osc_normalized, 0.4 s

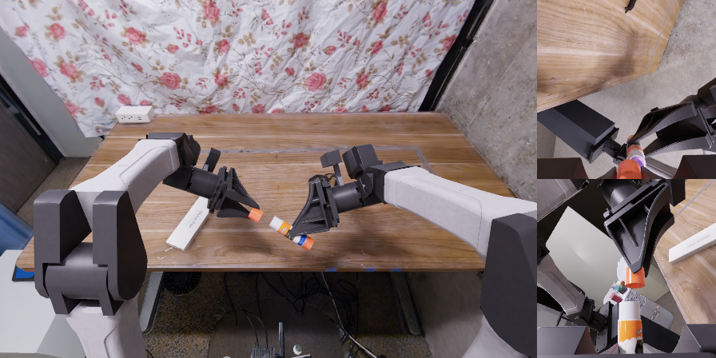R 299 -14 177, -13 97 -21, 67 -7 -74, 23. L 343 80 190, -4 -88 -48, 29 -47 83, 23. Camera 14 40 643, 69 0 -73, -1 -100 -1

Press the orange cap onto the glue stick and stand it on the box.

[0.000, 0.000, 0.000, 0.000, 0.000, 0.000, 1.00, -0.001, 0.004, 0.001, 0.000, 0.000, 0.001, 1.00]
